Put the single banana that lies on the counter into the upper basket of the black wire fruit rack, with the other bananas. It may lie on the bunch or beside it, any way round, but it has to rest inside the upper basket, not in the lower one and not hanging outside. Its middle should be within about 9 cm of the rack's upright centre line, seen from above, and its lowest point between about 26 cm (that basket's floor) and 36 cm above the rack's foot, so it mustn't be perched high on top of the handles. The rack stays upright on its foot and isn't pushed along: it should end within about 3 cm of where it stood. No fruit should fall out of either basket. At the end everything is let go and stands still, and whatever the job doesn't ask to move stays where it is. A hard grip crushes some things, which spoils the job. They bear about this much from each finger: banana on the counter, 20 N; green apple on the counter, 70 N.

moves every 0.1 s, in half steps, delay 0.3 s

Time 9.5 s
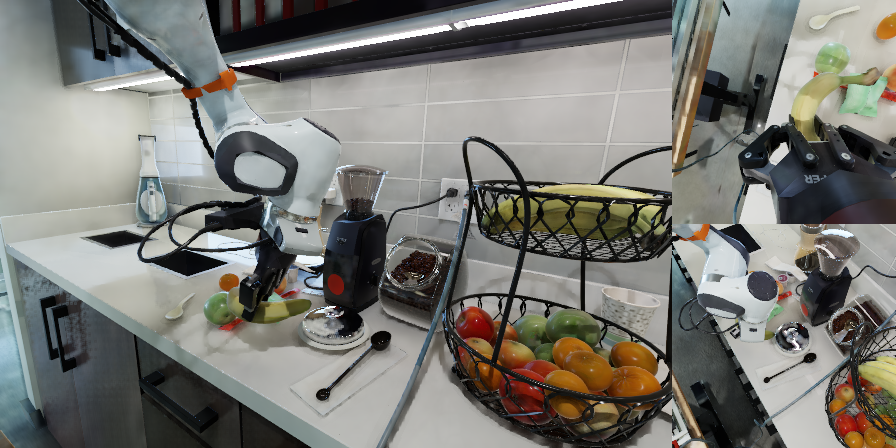C513 R463574388465593513533499595036e418430327

R503496504
hold
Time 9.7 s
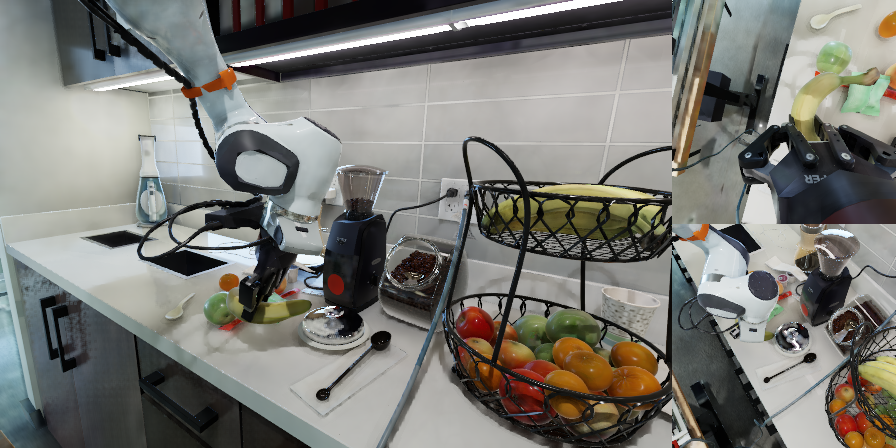C513 R463573388465593512533500594036e418430326

hold
hold
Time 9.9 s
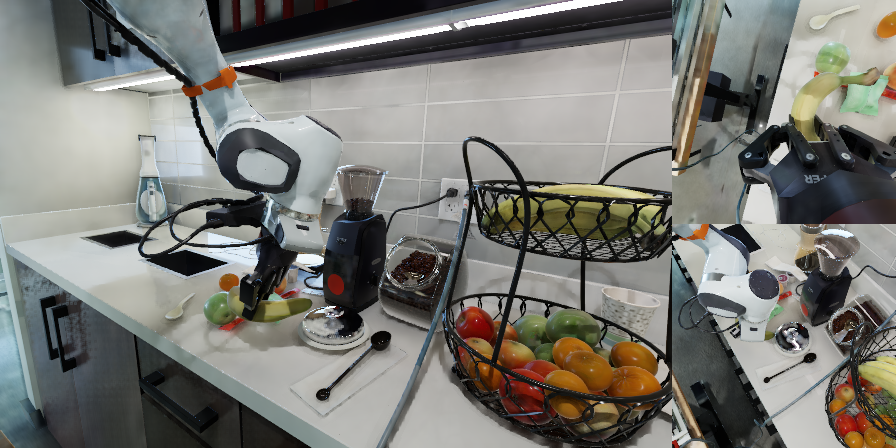C513 R463573388465593512533500594036e418430326

hold
R521466499501512503500
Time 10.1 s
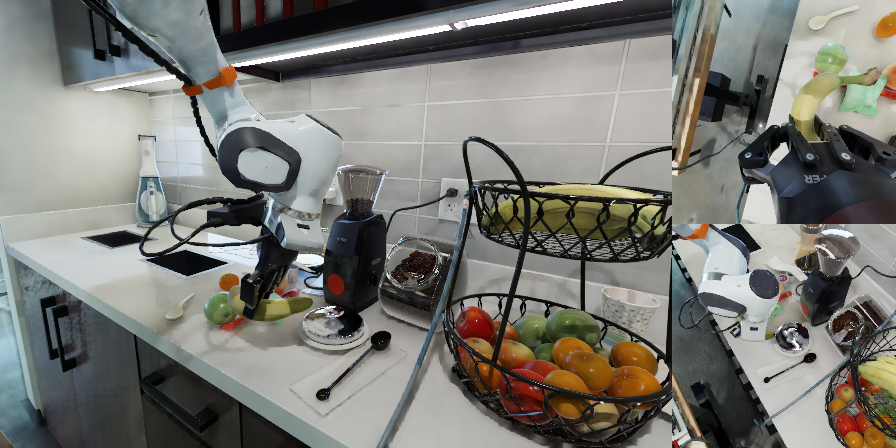C513 R463573388465593512533500594036e418430326

R540430499503524504500
R559396497505534503500
R566378496506538501500
R564372495506540501500
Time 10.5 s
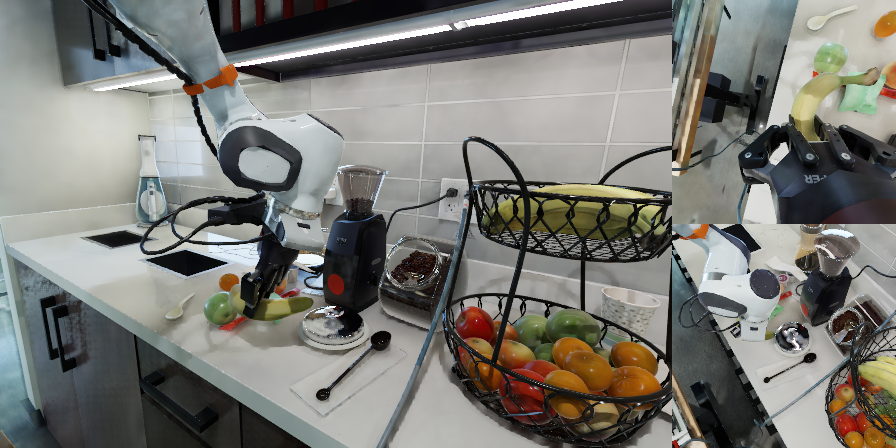C513 R465570388464592514537501593036e418429325

R560374495505542503500
R559378497505542503500
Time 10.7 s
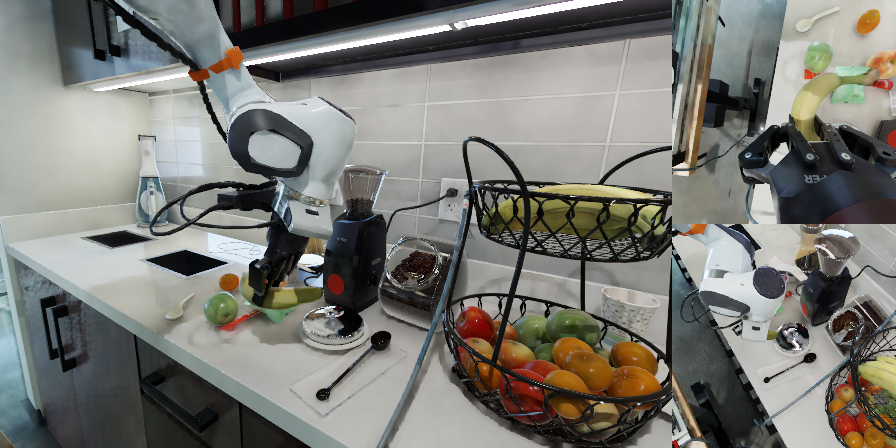C513 R471561388466592518546499589036e416428321

R561382498505542503500
R563386498505540504500
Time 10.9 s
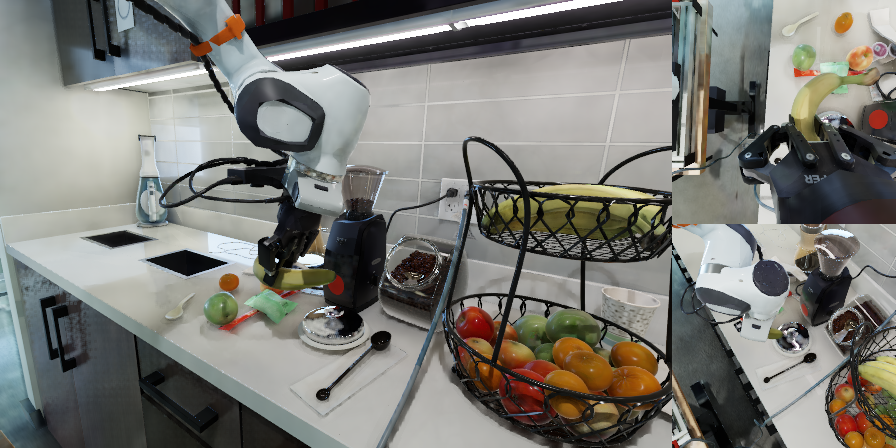C513 R476551388468592524556498583036e413427316

R564386499505540504500
R565386502505540504500
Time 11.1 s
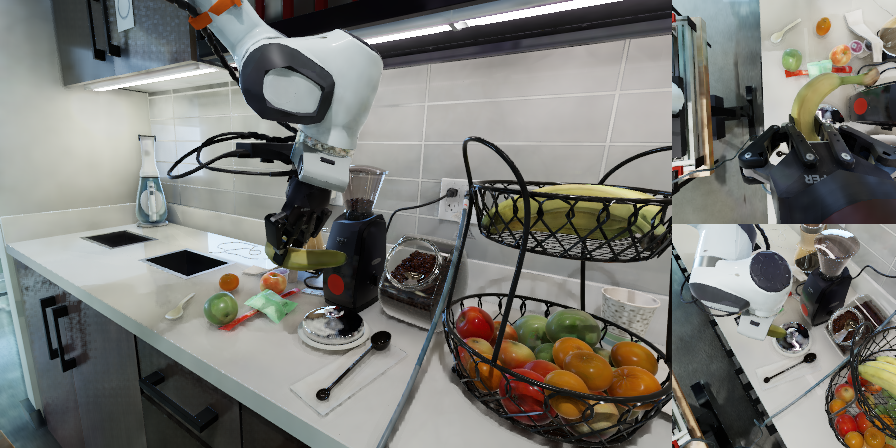C513 R481542387470591528564497576036e410427312

R565386502503540504500
R567386503504540502500
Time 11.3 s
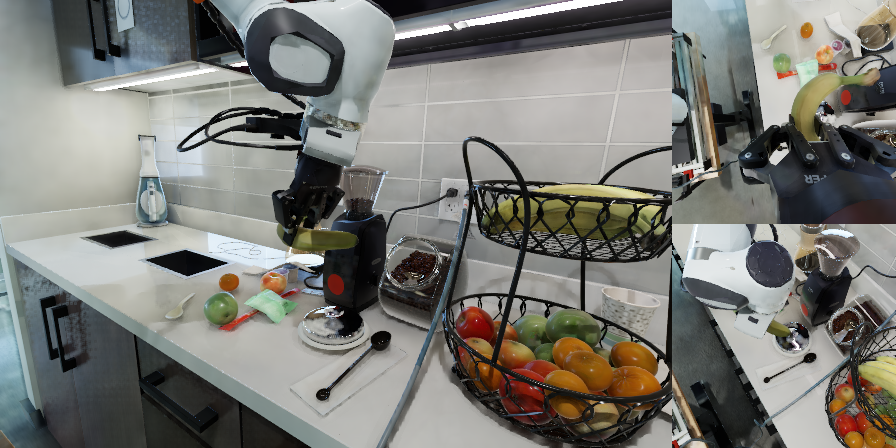C513 R486533386472590533572497569036e408426309

R567386503505542503500
R570388502505542504500
